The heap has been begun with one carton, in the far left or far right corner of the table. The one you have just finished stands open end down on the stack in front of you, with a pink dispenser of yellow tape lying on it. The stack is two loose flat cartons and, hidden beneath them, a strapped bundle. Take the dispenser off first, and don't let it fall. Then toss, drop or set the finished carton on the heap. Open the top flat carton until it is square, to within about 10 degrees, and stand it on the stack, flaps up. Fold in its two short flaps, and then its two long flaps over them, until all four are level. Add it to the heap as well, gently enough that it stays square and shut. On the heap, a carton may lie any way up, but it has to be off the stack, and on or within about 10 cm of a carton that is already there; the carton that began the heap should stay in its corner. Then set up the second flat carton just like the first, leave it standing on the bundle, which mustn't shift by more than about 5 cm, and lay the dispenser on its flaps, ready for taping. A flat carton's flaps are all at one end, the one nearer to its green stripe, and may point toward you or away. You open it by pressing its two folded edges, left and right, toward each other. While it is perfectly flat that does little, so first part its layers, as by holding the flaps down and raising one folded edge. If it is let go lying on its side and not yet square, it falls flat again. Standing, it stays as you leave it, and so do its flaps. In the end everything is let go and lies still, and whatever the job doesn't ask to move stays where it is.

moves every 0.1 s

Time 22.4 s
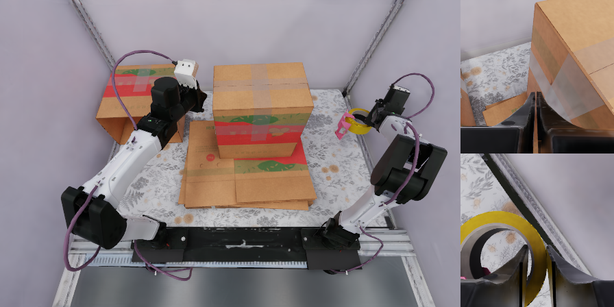C560 R644681392543564563583499444020 L476633387542522588591489459000

R506492516505506497490
R505492516505505498490
R504491513505504498490
R503489511505503498490
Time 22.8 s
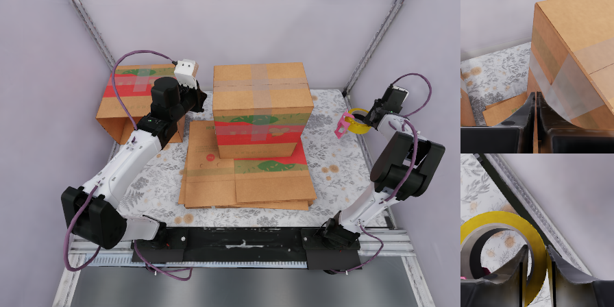C560 R645682393545565562582498442020 L476633387542522588591489459000

R503487511506503498490
R502486511506503498490
R502486511506503498490
R502486511506502498490
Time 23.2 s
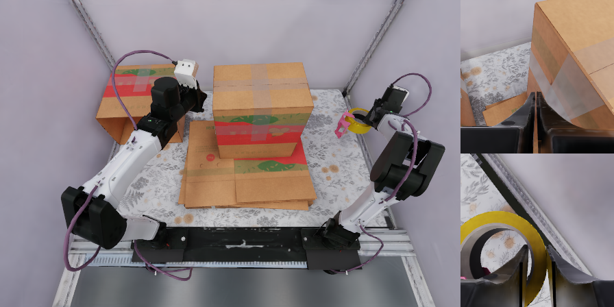C560 R645682394546564561581498441020 L476633387542522588591489459000

R502487511506502498490
R501491508504501498490
R501495504
hold
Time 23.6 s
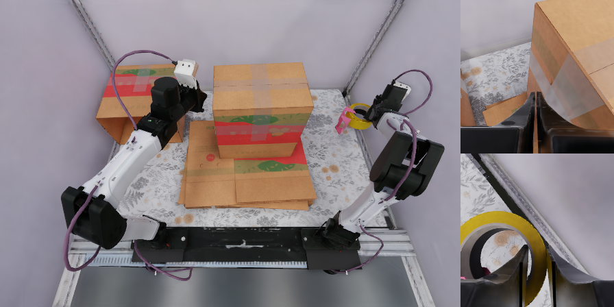C560 R646679396548560564580499440020 L476633387542522588591489459000

hold
R500502499
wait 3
R499505502502500499490
R499508505505501498490
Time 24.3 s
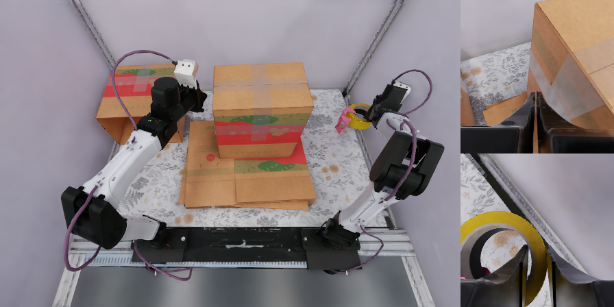C560 R646678397549559564580499440020 L476633387542522588591489459000

R494522502504501499490
R488539497
R487544493
R488545492497500501490
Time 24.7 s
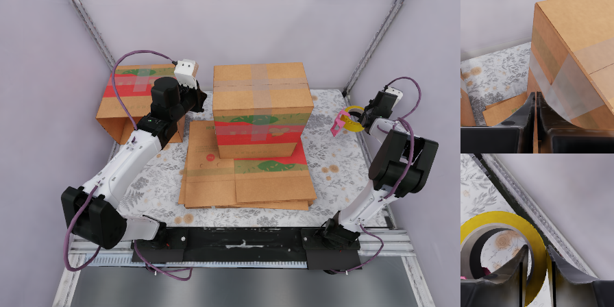C560 R643687397549558565580500440020 L476633387542522588591489459000

R491536493
R493529494500500500490
R494526494
R495524493499500501490
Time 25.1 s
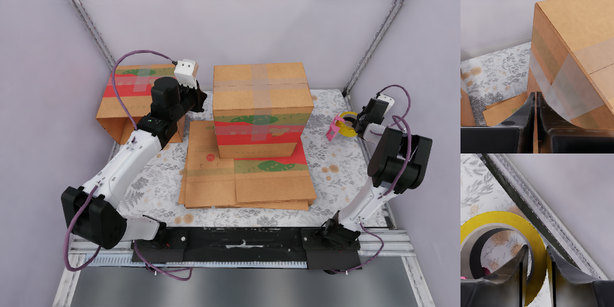C560 R641694397549558565580500440020 L476633387542522588591489459000

R496523493
R496521492
R496520492497501501490
R496520491497500502490
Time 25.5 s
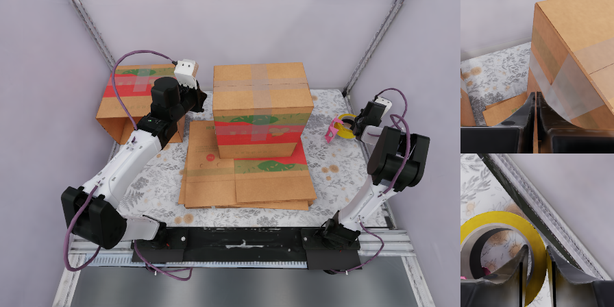C560 R641697397549558565580500440020 L476633387542522588591489459000

R496520491497500502490
R496520491497500502490
R496518491497500502490
R496516490497500502490
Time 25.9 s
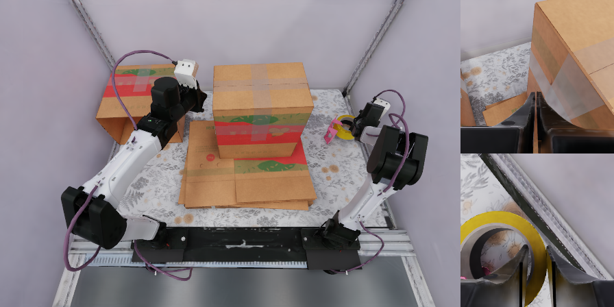C560 R641699397549558565580500440020 L476633387542522588591489459000

R495514490497500501490
R495513490
R496512491497500501490
R496512491497500501490
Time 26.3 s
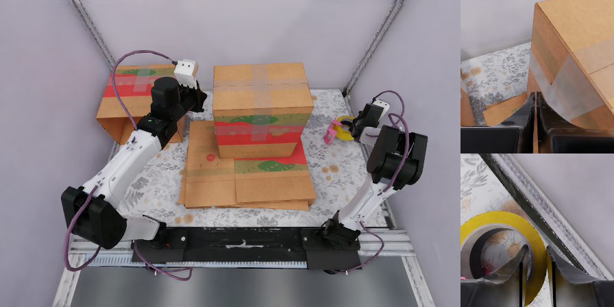C560 R641700396549559565580500440020 L476633387542522588591489459000

R497510492497500501490
R498507494
R498506494
R498506494
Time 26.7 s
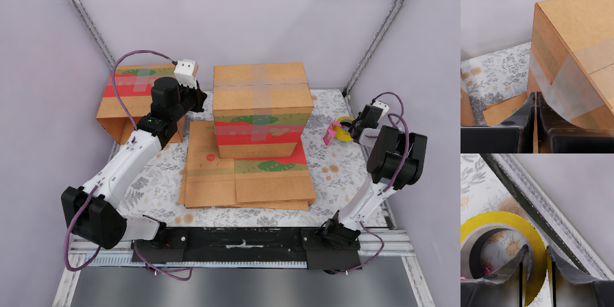C560 R641701396549558565580500440020 L476633387542522588591489459000

R498506495
R498506495497500501490
R497506495497500501490
R497505495497499501490
R497505496
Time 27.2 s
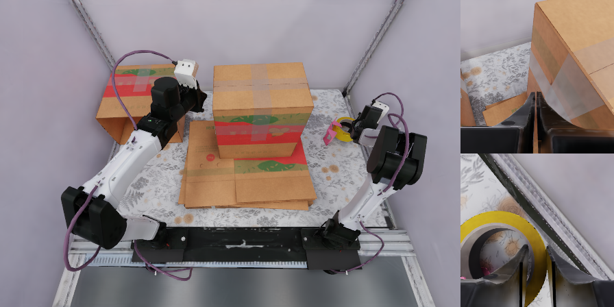C560 R641702396549558564579500439020 L476633387542522588591489459000

R497505496
R498503497
R497503497
R498503497
R498503497
R498503497
R498503497
R498503497
R499503498
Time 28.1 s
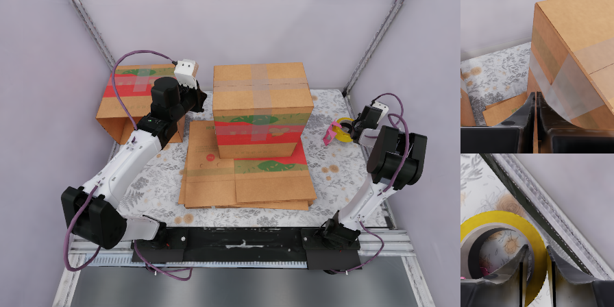C560 R641702395549559564580500439020 L476633387542522588591489459000

R499502499
hold
hold
R500501499500500500525
R500501499500500500525
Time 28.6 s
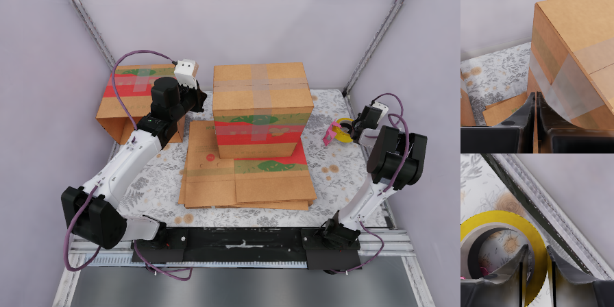C560 R640703394548561563580499440031 L476633387542522588591489459000

R500501500500500500523
R503494505503501499500
R503493505503501499500
R503494505503501499500
R503494505503501499500
R502495504
R502496503502501500500
R501491501500501500500
R501487499499501501500
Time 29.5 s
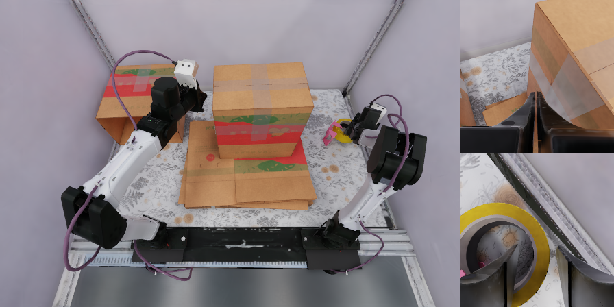C560 R639704393547562562581499441044 L476633387542522588591489459000

R500476498
R500465497498501501500
R501452502501500500500
R502441508504500499500
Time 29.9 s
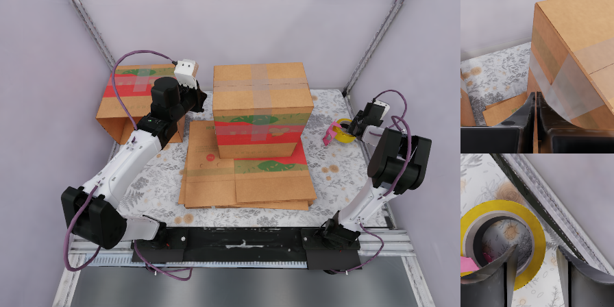C560 R639697392546565561581498441044 L476633387542522588591489459000

R494444511508495499500
R485453510509490500500
R470459505510484501500
R458461502510479502500
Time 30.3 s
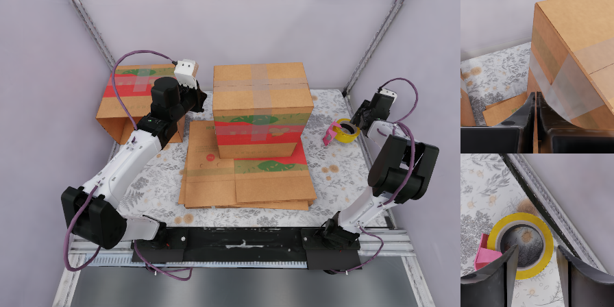C560 R635683394540559570586502448044 L476633387542522588591489459000

R449461497510475502500
R446458496510474502500
R446458496510473502500
R445459495510473503500
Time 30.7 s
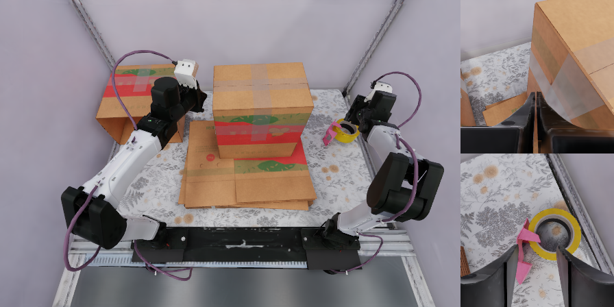C560 R619670393522552583595508470044 L476633387542522588591489459000

R445462494510473503500
R445463493509473503500
R445462493509473503500
R444461493510473502500
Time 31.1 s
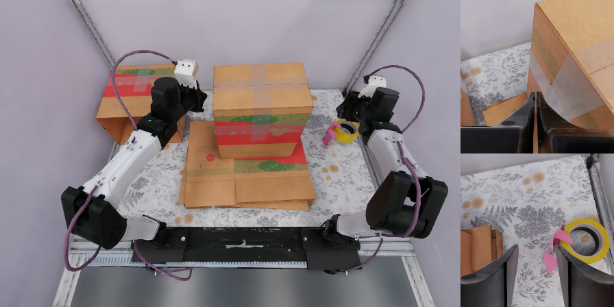C560 R604658392499544590599512496044 L476633387542522588591489459000

R445459493510473502500
R445455493512473502500
R446452494512473502500
R446447495513473502500
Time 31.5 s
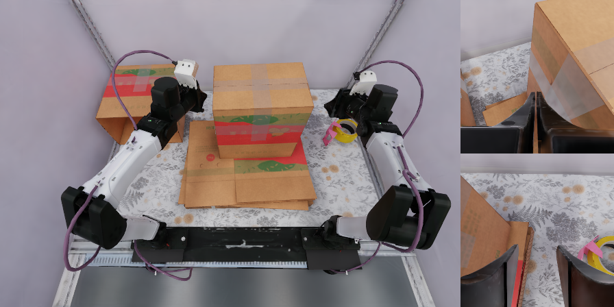C560 R588649390475536590597514521044 L476633387542522588591489459000

R449443497514475502500
R452444497514477501500
R468458498511484501500
R482472499508490500500
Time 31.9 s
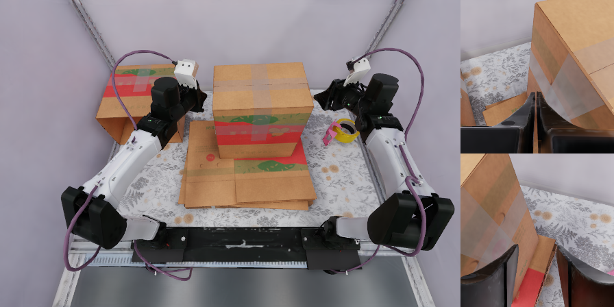C560 R575637389457527586590512541044 L476633387542522588591489459000

R493484500505496500500
R497487501504498500500
R498487501504498500500
R498487501504498500500
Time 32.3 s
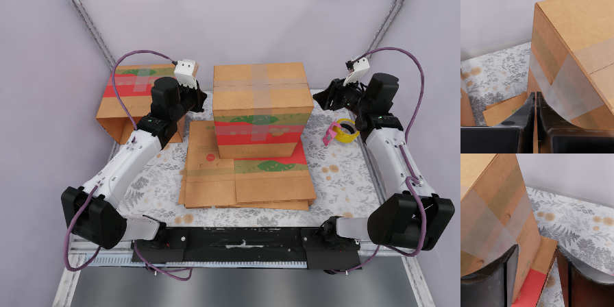C560 R574636389455526585589512543044 L476633387542522588591489459000

R499487501504499500500
R500489502504499500500
R500493501
R501495501
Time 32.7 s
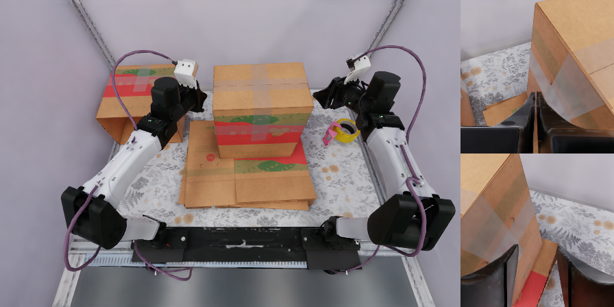C560 R573634389454525585589511545044 L476633387542522588591489459000

R501496501
R502496501
R502497501
R502499501
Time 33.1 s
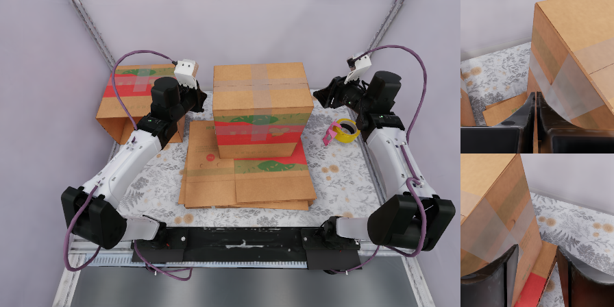C560 R573633389453523585588511545044 L476633387542522588591489459000

hold
hold
hold
hold
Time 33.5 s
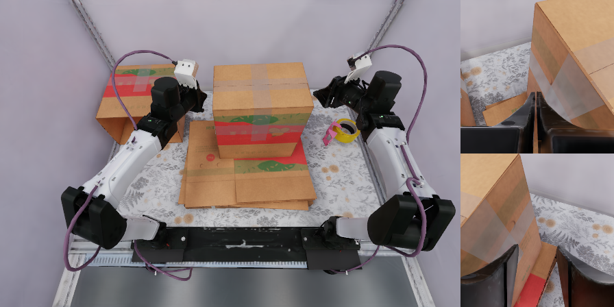C560 R573633389453523586588510546044 L476633387542522588591489459000

R495501501500501500460 L503498500501499500500
R490499501501501500460 L507497501502499499500
R486499501501500501468 L511497501503500499500
R481500500501500501500 L515497501503500499500
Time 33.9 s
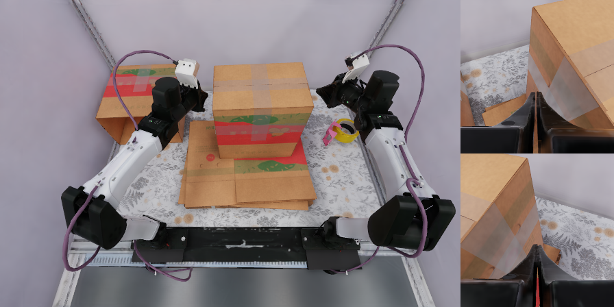C560 R570631389452521585588509548000 L478632387543520588590489459000

R481502500501500501500 L517500500503500499500
R480505500500501502500 L517502501
R481507500500501502500 L516505502501500499500
R481511500499501502500 L515506503501500499500
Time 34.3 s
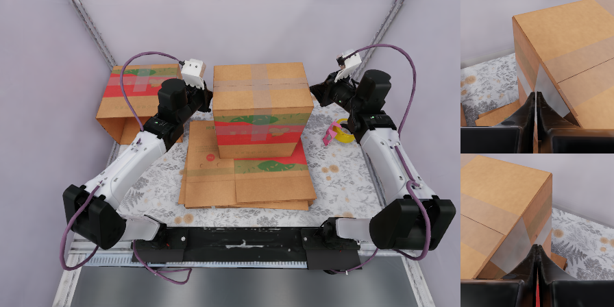C560 R563629389449517584586506551000 L483631386544516588590490457000

R481513499498501502500 L516507503
R481513499497501503500 L518507501500501499500
R485513498496500503500 L519507500499503499500
R488513496496499503500 L520507498499505498500
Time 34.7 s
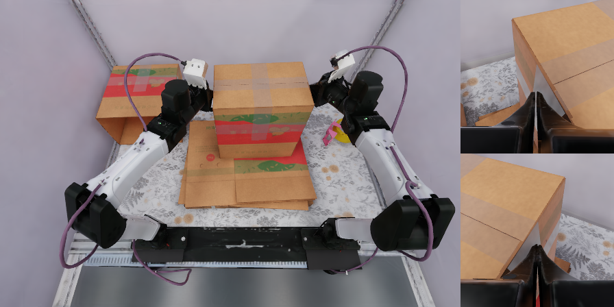C560 R560629390450516585586505550000 L483630386541515590591491460000

R487510494495497503500 L521505497498506498500
R486507493494496503500 L521503496497507499500
R485496493494496503500 L520492496498507499500
R485485492494496503500 L520480496498507498500
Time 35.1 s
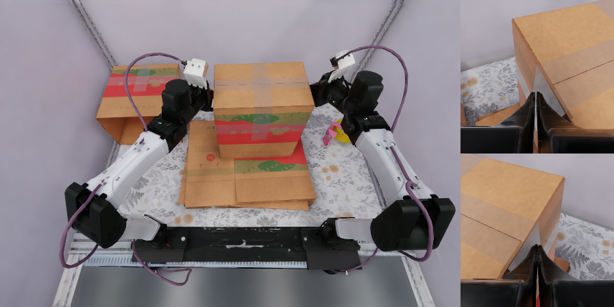C560 R560629390450516585587505549000 L484630386541515590591491460000

R485471493496496503500 L522466495499508498500
R484460494499495504500 L521453495502508496500
R478460503501495504500 L518448502504510495500
R473465511501495505500 L515450508506511495500
